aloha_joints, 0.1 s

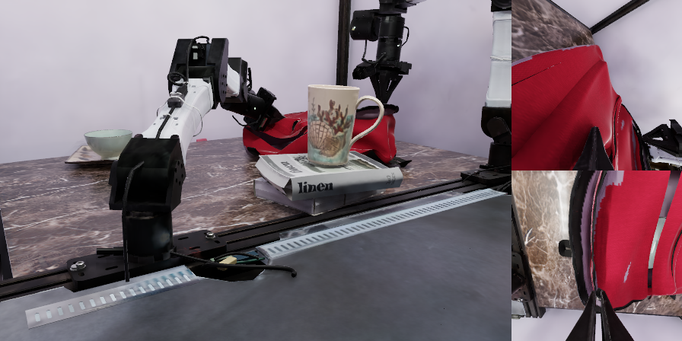R joints 22 91 82 -79 -5 -77, 267 -292 156, -1 10 -99, 99 11 0, 8. L joints -40 158 138 -4 38 -51, 475 -129 99, 15 -93 -33, -33 -36 87, 0. Camera -552 563 269, 83 -49 -25, -51 -86 -1
[-0.700, 2.761, 2.407, -0.078, 0.669, -0.895, 0.00, 0.384, 1.596, 1.430, -1.373, -0.084, -1.351, 0.09]

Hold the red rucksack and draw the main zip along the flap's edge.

[-0.695, 2.774, 2.422, -0.121, 0.680, -0.884, 0.00, 0.349, 1.619, 1.449, -1.410, -0.108, -1.457, 0.07]
